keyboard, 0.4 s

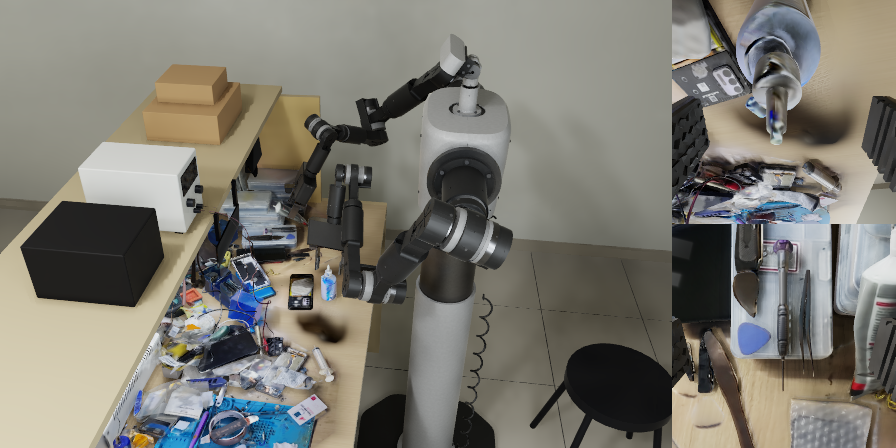R -146 1179 1820, -44 90 -3, -6 1 100, 79. L -20 1194 1518, -10 94 -33, 95 -1 -32, 67. Camera 1314, 0 56 83, 100 0 0

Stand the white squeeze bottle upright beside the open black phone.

L> a23 r53 s27
